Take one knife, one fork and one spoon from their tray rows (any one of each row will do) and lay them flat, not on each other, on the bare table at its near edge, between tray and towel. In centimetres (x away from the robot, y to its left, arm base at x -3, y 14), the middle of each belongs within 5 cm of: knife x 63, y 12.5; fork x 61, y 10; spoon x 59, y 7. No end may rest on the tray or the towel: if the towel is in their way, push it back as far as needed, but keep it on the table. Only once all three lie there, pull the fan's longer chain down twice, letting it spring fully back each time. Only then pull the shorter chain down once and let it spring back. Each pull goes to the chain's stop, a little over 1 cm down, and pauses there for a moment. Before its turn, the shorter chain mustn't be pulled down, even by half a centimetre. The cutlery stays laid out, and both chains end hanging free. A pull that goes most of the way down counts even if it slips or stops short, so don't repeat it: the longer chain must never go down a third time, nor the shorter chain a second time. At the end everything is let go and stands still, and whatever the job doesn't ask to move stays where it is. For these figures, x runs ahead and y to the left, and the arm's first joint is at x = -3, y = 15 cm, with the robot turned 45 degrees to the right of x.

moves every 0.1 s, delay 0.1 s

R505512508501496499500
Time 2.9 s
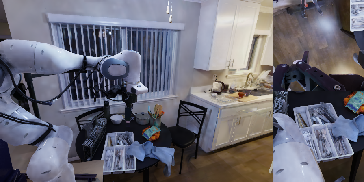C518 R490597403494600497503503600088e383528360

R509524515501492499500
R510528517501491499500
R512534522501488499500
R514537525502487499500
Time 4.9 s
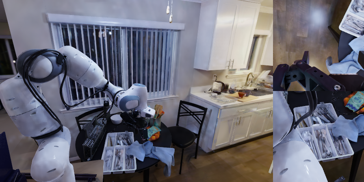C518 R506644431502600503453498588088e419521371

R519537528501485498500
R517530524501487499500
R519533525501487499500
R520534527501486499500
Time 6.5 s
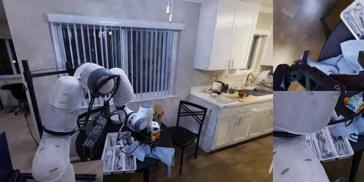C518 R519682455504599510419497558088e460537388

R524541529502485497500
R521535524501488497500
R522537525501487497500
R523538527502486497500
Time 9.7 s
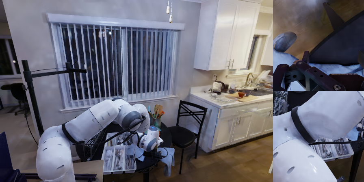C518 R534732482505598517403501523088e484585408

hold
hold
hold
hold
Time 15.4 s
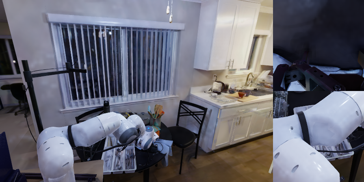C518 R532740518510593536403502522088e478612418

R499497511503501501500
R500498508
R501499504
hold
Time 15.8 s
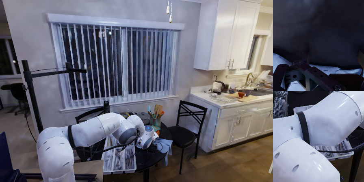C518 R532739520510592538403500524088e477613418

hold
hold
hold
hold
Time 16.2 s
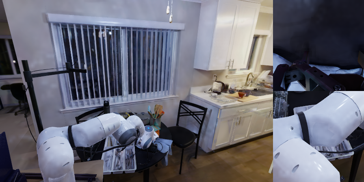C518 R532740520510592538403501523088e477614418

hold
hold
hold
hold
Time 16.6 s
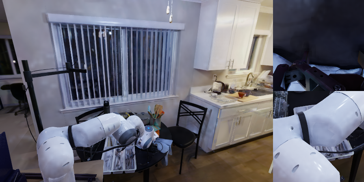C518 R532739520510592538403501523088e477614418

hold
hold
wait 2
R499494485
R499488471
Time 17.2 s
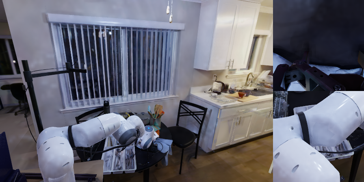C518 R533739520510591539403501523088e478612417

R499487468
R492472455494498502500
R485458447489496503500
R476443442485494504500
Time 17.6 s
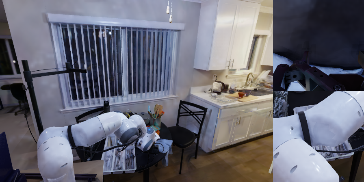C518 R534736514510591539403501523088e481605415

R478451450486494503500
R474449443483494503500
R466459446482493503487
R457466449481493502487
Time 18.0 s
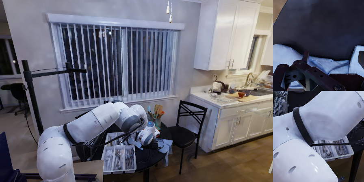C518 R529722506506594532401500517086e481588412

R453471454481494502489
R450480462483495501479
R449487469484496500481
R449492474485497499483
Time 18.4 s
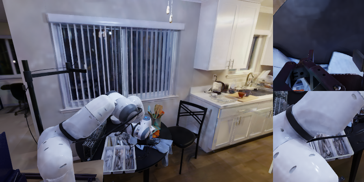C518 R513716502501598522400499507059e476575413

R464495475487499499493
R466495477487500498481
R467494477487500498481
R462494478486499498483
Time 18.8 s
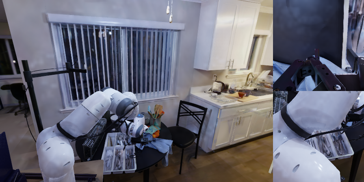C518 R500716502499599515400498503040e471571417

R472493478488500498493
R470496479488500497481
R470499479487499497481
R469501479487499497481
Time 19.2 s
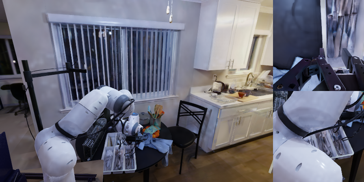C518 R490717502498599510400498499028e467570420

R475509480489500497487
R484514480491501496500
R493518479492502496500
R500515480493503496500
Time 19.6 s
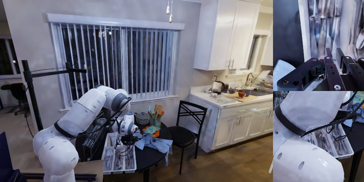C518 R481720501498600505400498495015e463570423

R505516482494504497500
R508515485495504496500
R510515488496504496500
R510515491497503496500
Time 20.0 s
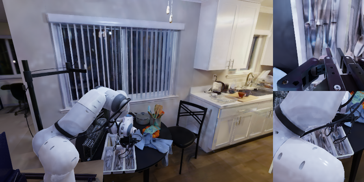C518 R480724499497600502400497496015e463572425

R510514493497503496500
R510514494497503496500
R510514494497503496500
R510513494498503496500
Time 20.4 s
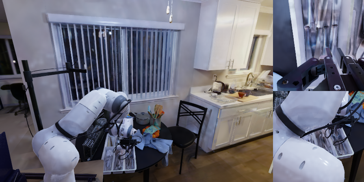C518 R480727499497600502400497496015e463574426

R510510494498504496500
R510507493498504496500
R510505493497503496500
R510503493497503496500
